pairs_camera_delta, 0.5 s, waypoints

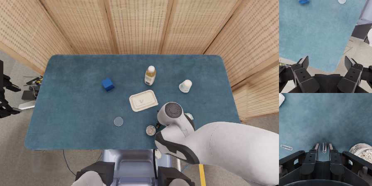R 139 183 821, 0 35 94, -62 74 -27, 20. L -428 25 442, -1 35 94, 34 88 -33, 76. Camera 852, 0 -35 -94

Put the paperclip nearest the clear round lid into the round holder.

R: position x=+0 y=-1 z=-1 rotation rx=-0.5 ry=-0.5 rz=+0.1 grip=-20 | L: position x=+0 y=+0 z=+0 grip=+1
